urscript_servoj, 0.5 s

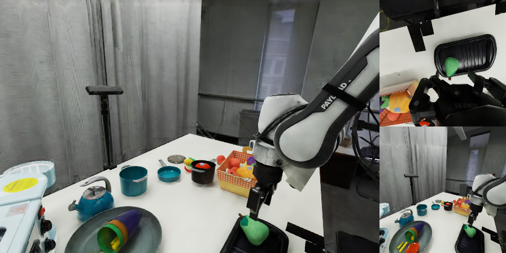R joints -7 1 -5 -154 1 156 -3, 406 -86 105, 0 0 -100, 16 99 0, 88. Camera 329 422 488, 54 -80 -27, -82 -57 5
servoj([-0.1207, 0.0155, -0.0860, -2.6869, 0.0175, 2.7182, -0.0544])
rq_move(0)

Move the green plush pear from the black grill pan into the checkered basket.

servoj([-0.1108, 0.1760, -0.0718, -2.6798, 0.0513, 2.8693, 0.0709])
